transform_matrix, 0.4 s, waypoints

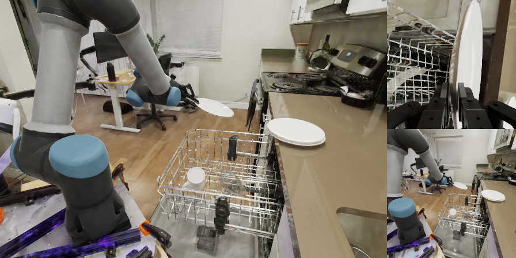R 532 259 60, 72 -40 -56, 46 -32 83, 8. Camera -28 -493 375, 53 73 -44, 81 -59 0
matrix: 0.509 0.465 0.724 0.532 0.859 -0.317 -0.401 0.259 0.044 0.827 -0.561 0.060; gripper: 0.008

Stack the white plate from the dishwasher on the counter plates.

matrix: 0.455 0.260 0.852 0.539 0.891 -0.130 -0.436 0.246 -0.003 0.957 -0.291 0.086; gripper: 0.000
